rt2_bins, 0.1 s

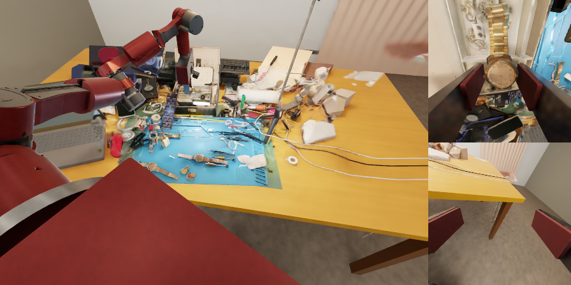R 428 -425 89, 94 -1 -33, 9 -95 29, 92. L 644 601 123, 0 0 -100, -84 -54 0, 40. Base. Head 37 49. Camera 81 35 656, 53 39 -75, 60 -80 0

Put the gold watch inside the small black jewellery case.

0 128 128 128 128 128 128 1 128 128 127 128 128 128 255 128 128 128 128 128
